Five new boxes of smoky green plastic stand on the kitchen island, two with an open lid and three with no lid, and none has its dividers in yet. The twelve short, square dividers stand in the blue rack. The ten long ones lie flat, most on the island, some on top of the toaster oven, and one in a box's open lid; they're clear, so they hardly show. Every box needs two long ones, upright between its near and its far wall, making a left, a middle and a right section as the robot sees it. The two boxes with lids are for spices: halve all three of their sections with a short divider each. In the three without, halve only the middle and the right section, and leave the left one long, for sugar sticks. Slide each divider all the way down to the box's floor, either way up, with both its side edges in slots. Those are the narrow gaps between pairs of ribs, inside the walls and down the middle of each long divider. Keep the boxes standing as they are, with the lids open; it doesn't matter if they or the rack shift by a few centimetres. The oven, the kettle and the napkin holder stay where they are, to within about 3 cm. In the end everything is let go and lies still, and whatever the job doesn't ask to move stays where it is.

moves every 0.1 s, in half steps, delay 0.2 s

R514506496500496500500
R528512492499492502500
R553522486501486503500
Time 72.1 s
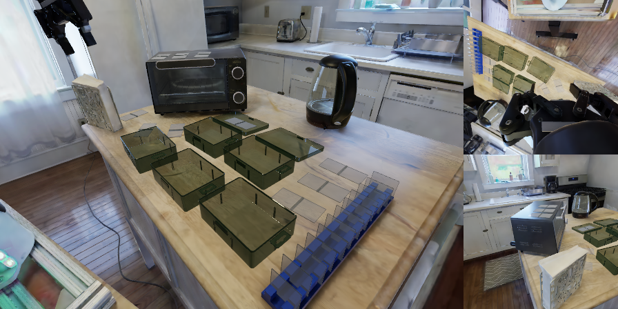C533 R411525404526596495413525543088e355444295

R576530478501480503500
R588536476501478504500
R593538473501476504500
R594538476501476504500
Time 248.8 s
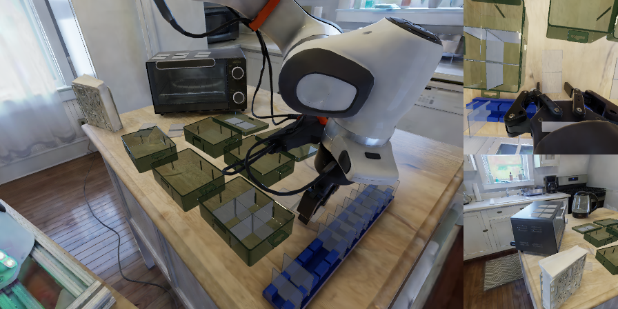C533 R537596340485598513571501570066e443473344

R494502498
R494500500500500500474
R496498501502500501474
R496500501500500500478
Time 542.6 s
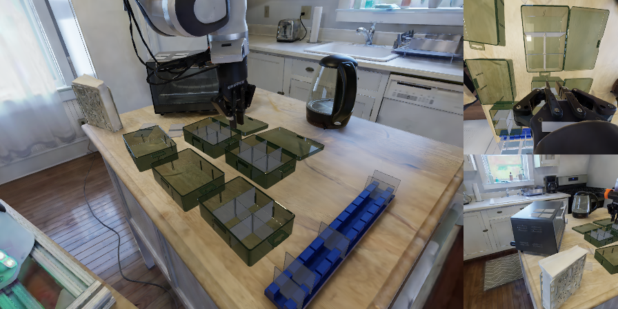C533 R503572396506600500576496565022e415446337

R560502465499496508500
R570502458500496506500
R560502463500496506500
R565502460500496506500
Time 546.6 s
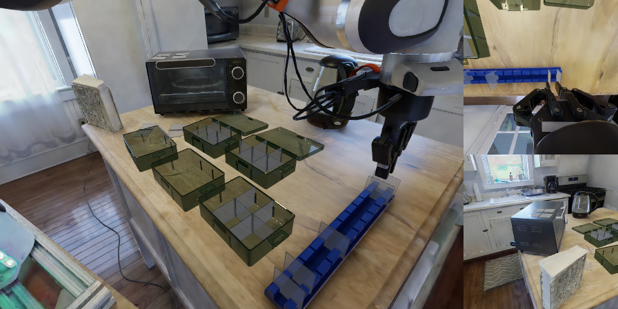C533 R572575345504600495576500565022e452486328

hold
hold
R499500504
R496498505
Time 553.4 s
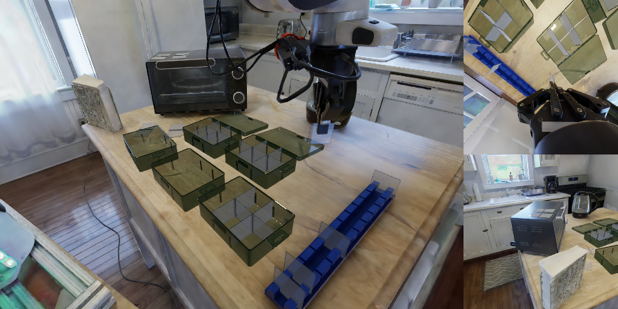C533 R543563369504600501498499600002e434459328

R447498542501440496498e467472506
R447496546501442496498
R445496554503442497498
R446494556503442499498
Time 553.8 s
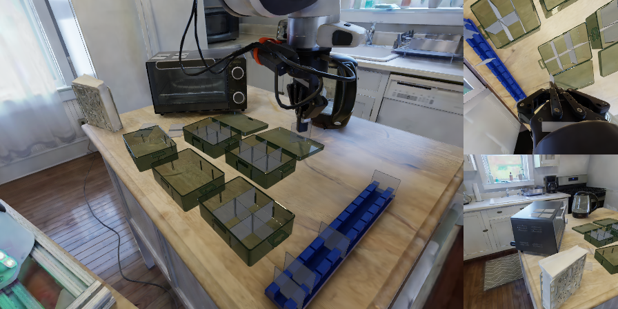C533 R534564374504600501470500595002e430455328

R446494556503442499498
R449494555505442497498
R449494553505442497498
R450494551505442497498
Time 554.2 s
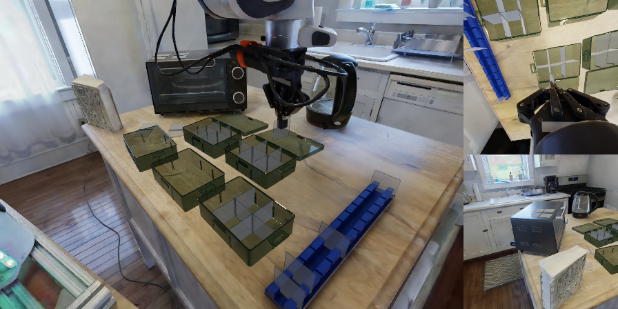C533 R524566382503600502444500583002e426452329

R452492552505442497498
R452492552505442497498
R453492554505442497498
R453492554505442497498
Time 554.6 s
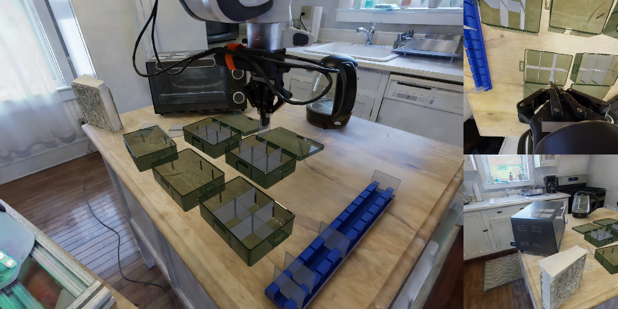C533 R515567389501600503423499564002e423450330

R455490555505442497498
R455490555505442497498
R458490554505442497498
R458490554505442497498
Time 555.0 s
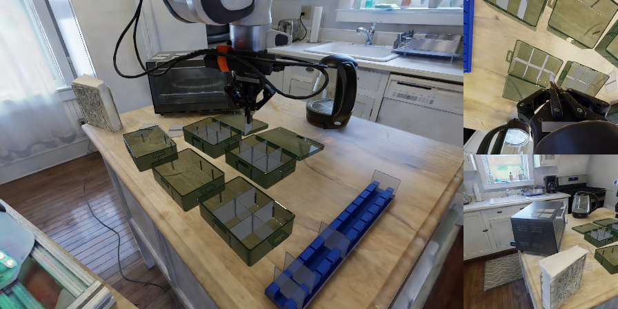C533 R506568396499600504408498539002e421449331

R459490554505442497498
R459490556506442496498
R461488557506442496498
R461488557506442496498
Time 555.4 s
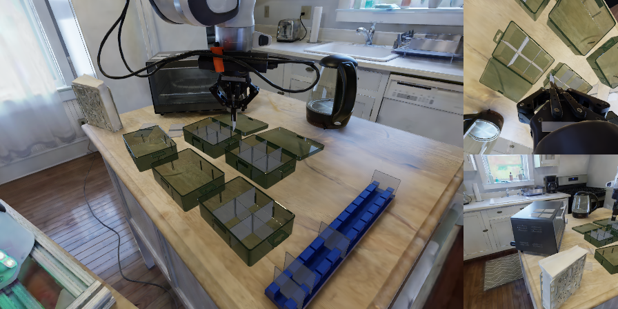C533 R496569403497600504401496512002e419448332

R463488555506442496498
R463488555504442495498
R465488558504442495498e491498514
R464488560504442495498
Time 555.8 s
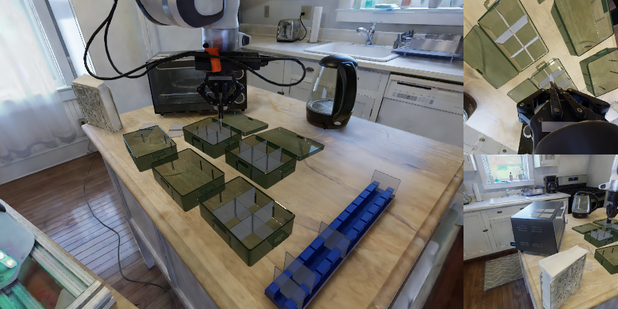C533 R486570411494600503402495481002e417447334

R463488562506442496498
R480486548506458496498
R485488546506460496498
R490490543504464495498
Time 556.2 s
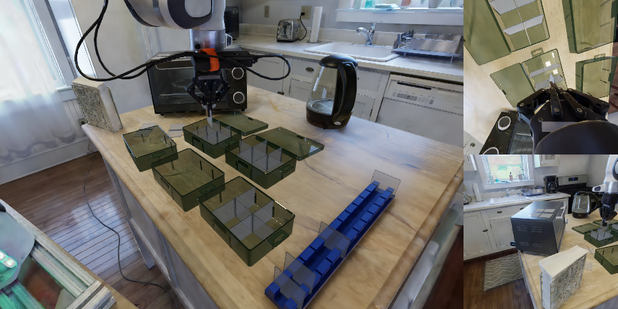C533 R478571417493600502409495459002e417447336

R490492545506464496498
R492492544506472496498
R497494543506474496498
R502494540506478496498
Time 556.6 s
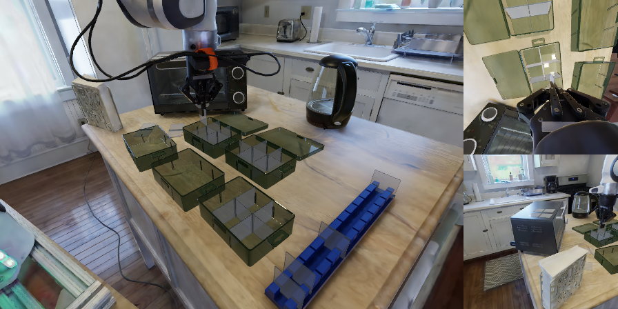C533 R474572420494600501417495445002e416447337

R504496541507480498498
R504496541507480498498
R505496544509480499498
R505498544509482499498
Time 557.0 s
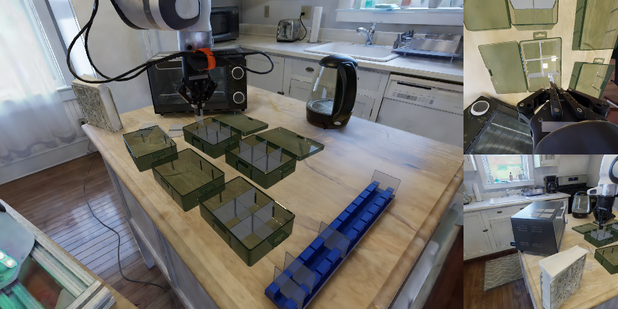C533 R471573421494600499421495439002e416447337

R505496542509484499498
R511494539507488498498
R513492538507490498498
R516492537507494498498
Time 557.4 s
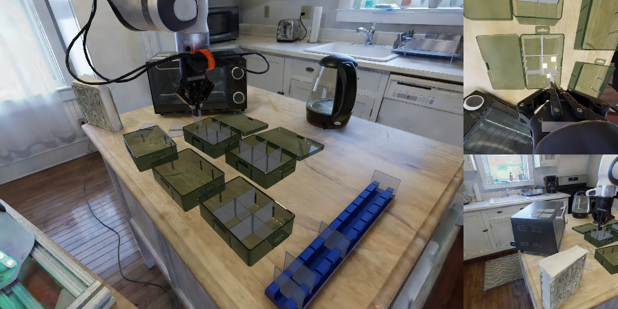C533 R470573422494600499425495434002e416447338

R516490535508494501498
R519490533508494501498
R519490533508496501498
R517490531506496500498
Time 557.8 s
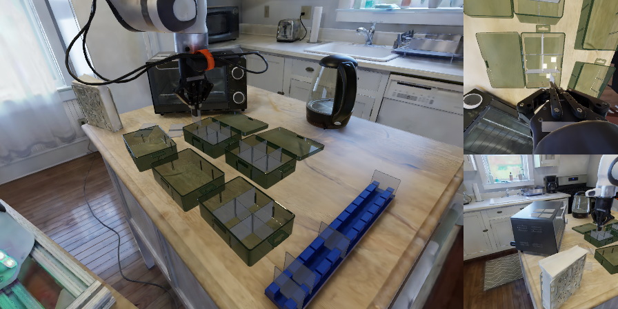C533 R470574422494600500426496433002e416447338

R515492524
R510496516
R504500508
hold
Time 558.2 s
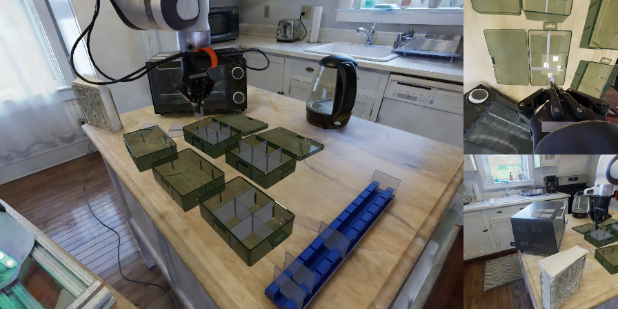C533 R472572426495600503427498432002e418448338

R497500497
R497498495
R498496493
R498498493
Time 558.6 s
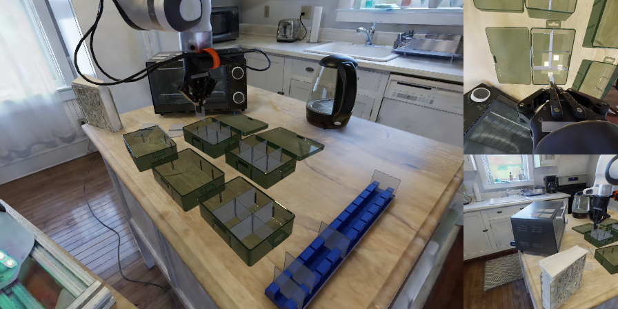C533 R472573427494600503427498432002e419449338

R498498493
R498498493
R498496493
R499496496
R499496496
R501496496
R501496496
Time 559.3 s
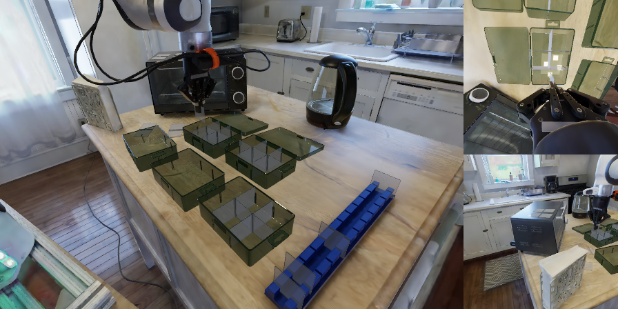C533 R472573427494600502427497432002e419449338

hold
hold
hold
hold
hold
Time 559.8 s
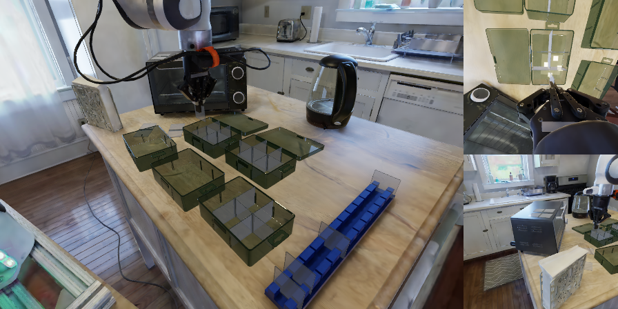C533 R472572426494600502427497432002e419449338

hold
R499504497
R497508497
R497508497
R498506499
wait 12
R502504501
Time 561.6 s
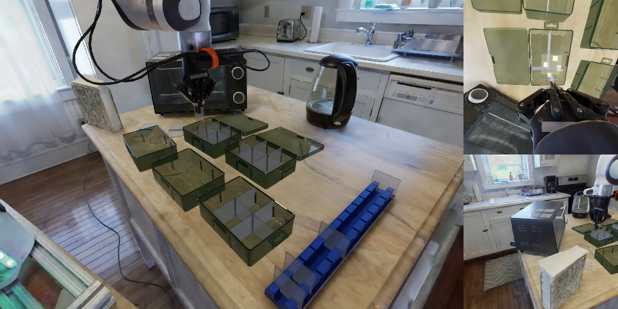C533 R472573426494600502427497432002e419449338

R502506501
R502506501
R499504502
R499504502
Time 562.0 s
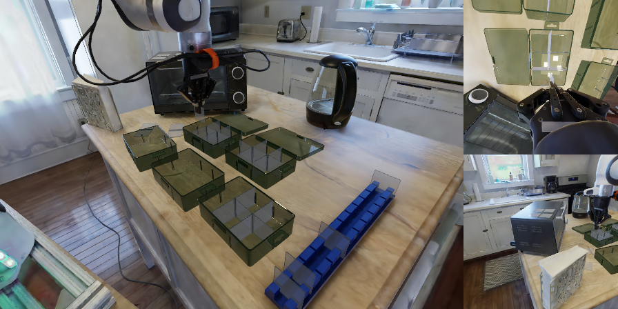C533 R472573426495600502427498432002e419449338

R499502504
R499502504
R499502504
R499502504
R499502504
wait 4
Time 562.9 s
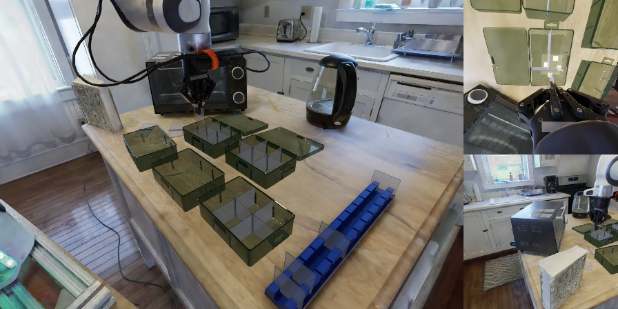C533 R471574426494600502427497432002e419449338

hold
R504500501
R504502501
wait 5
R499502502
R500504500
R500506500
R500506500
R500506500
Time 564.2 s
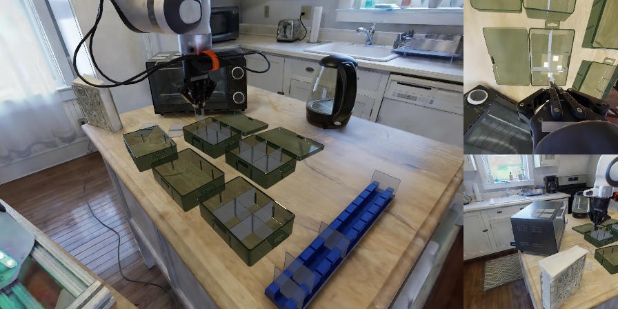C533 R472574426495600502427497432002e420449338

R500506500
R500504500
R500504500
R500504500
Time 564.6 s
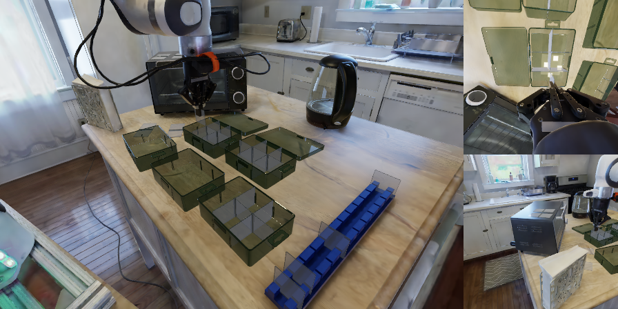C533 R472575426494600502427497432002e420450338

R500504500
hold
hold
hold
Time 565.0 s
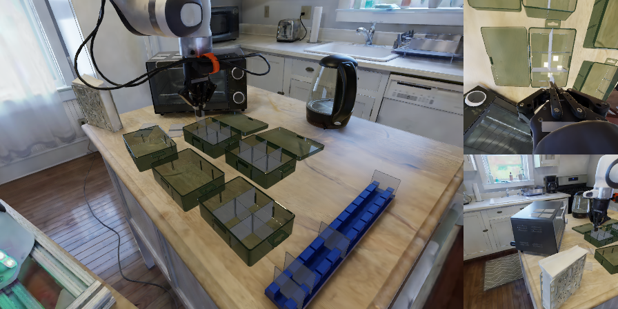C533 R472576426494600502427497432002e421450338

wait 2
R500504500
R498506499
R498508499
R498508499
R499508497
R499508497
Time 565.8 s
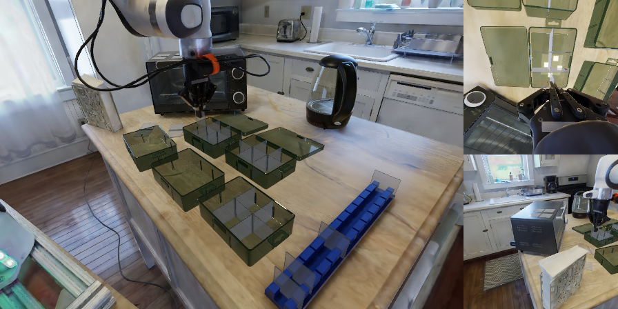C533 R472577426495600502427497432002e421450338

R499506497
R498504499
hold
hold
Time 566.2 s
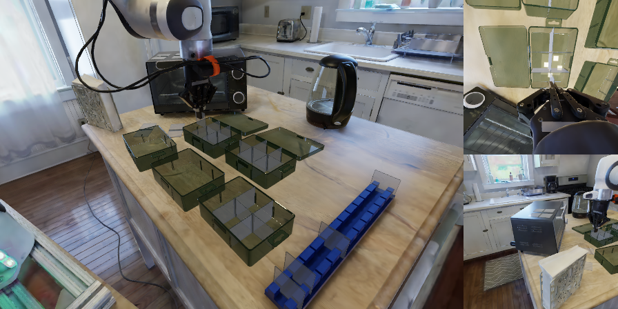C533 R472577426494600502427497432002e422451339

R499504497
R499506497
R499506497
R499506497
R498504499
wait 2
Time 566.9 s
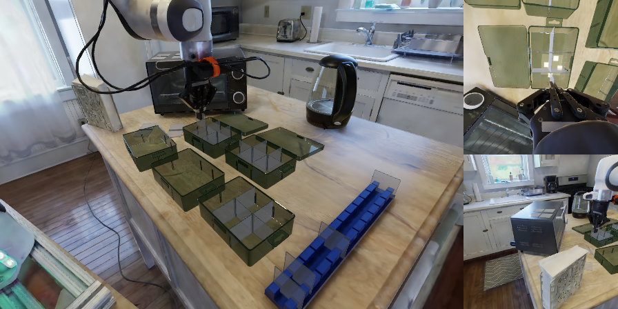C533 R472578426494600502427497432002e422451339

R499502497
R499506497
R499508497
R498510499
R496510499
R496508499
R499506497
